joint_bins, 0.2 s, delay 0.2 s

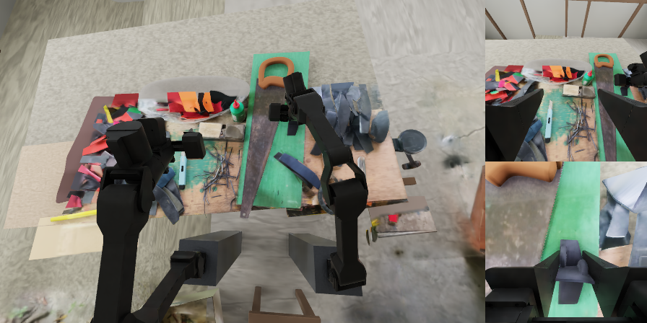R joints 15 138 115 -47 7 17, 535 -106 23, 37 -2 -93, -6 -100 0, 35. L joints 1 70 74 -43 0 -1, 355 234 284, 78 1 -63, 3 -100 2, 85. Camera 144 0 778, 26 11 -96, 4 -99 -10

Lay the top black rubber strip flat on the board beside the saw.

127 131 131 138 129 126 97 128 128 128 128 128 128 253
